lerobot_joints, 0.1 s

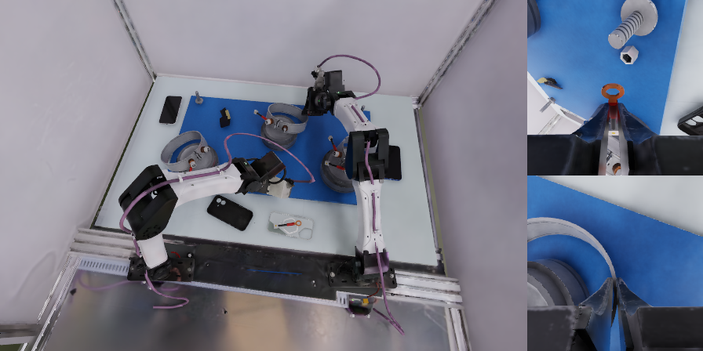R joints 7 145 124 -27 -21 6, 601 -153 60, 57 44 -69, 29 -90 -33, 5. L joints -54 106 71 -34 -22 55, 303 45 85, 51 -6 -86, -83 23 -51, 8. Camera -149 -25 937, 47 3 -88, 3 -100 -1
{"right_j1.pos": 7.1, "right_j2.pos": 144.6, "right_j3.pos": 124.0, "right_j4.pos": -26.8, "right_j5.pos": -21.2, "right_j6.pos": 6.3, "right_grip.pos": 5, "left_j1.pos": -54.3, "left_j2.pos": 105.8, "left_j3.pos": 71.0, "left_j4.pos": -33.7, "left_j5.pos": -21.8, "left_j6.pos": 55.1, "left_grip.pos": 9}

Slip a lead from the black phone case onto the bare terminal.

{"right_j1.pos": 7.1, "right_j2.pos": 144.6, "right_j3.pos": 124.0, "right_j4.pos": -26.8, "right_j5.pos": -21.2, "right_j6.pos": 6.3, "right_grip.pos": 0, "left_j1.pos": -53.8, "left_j2.pos": 110.8, "left_j3.pos": 78.2, "left_j4.pos": -25.3, "left_j5.pos": -28.7, "left_j6.pos": 52.9, "left_grip.pos": 0}
